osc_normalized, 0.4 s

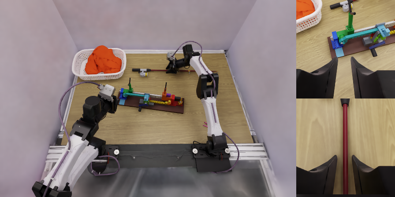R 568 -103 21, 11 86 -49, 99 -3 16, 28. L 234 210 194, 86 -39 -32, -41 -91 -1, 26. Camera -183 49 938, 49 -1 -87, -1 -100 1

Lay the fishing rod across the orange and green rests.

[-0.001, 0.002, -0.002, 0.004, -0.003, 0.001, 0.32, 0.000, 0.000, 0.000, 0.000, 0.000, 0.000, 0.37]
